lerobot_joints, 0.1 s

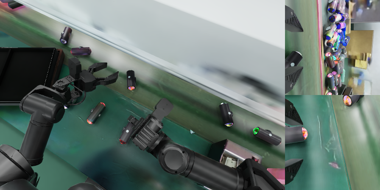R joints -59 -25 89 -121 -133 -18 -78, 318 93 64, 20 29 -94, -14 -94 -32, 75. L joints 16 18 26 -129 21 46 -25, 482 338 117, 89 -22 -41, -21 -97 9, 76. Camera 178 -1 780, 36 20 -91, 49 -87 0
{"right_j1.pos": -58.6, "right_j2.pos": -24.5, "right_j3.pos": 88.5, "right_j4.pos": -120.8, "right_j5.pos": -133.1, "right_j6.pos": -17.6, "right_j7.pos": -77.7, "right_grip.pos": 70, "left_j1.pos": 16.3, "left_j2.pos": 18.0, "left_j3.pos": 26.4, "left_j4.pos": -128.5, "left_j5.pos": 21.2, "left_j6.pos": 46.2, "left_j7.pos": -24.6, "left_grip.pos": 71}

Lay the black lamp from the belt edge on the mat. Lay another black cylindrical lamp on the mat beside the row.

{"right_j1.pos": -59.5, "right_j2.pos": -29.0, "right_j3.pos": 88.2, "right_j4.pos": -122.0, "right_j5.pos": -133.7, "right_j6.pos": -21.4, "right_j7.pos": -75.2, "right_grip.pos": 70, "left_j1.pos": 13.7, "left_j2.pos": 18.4, "left_j3.pos": 26.3, "left_j4.pos": -130.8, "left_j5.pos": 23.3, "left_j6.pos": 55.0, "left_j7.pos": -21.8, "left_grip.pos": 70}
